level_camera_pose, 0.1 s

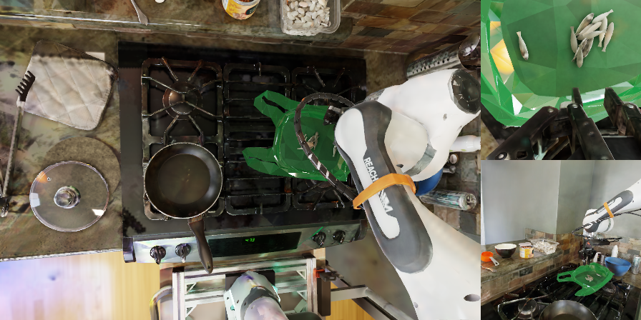R 393 631 90, 0 100 -1, -91 0 41, 30. Camera 770, 21 98 -1, 98 -21 0
R598658273500600499409500541030

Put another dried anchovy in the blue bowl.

R590664271500600500414500552030
